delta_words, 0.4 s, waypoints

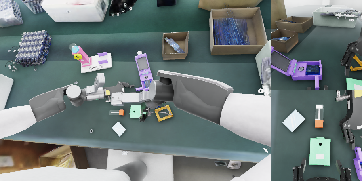R -102 677 160, -38 93 2, 6 0 100, 70. L -150 709 265, 89 40 19, 21 0 -98, 31. Camera 737, -17 92 34, 98 18 0

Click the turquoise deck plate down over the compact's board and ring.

R tipaway 0 open 1 L right 31 down 12 away 6 tipaway 0 close 1
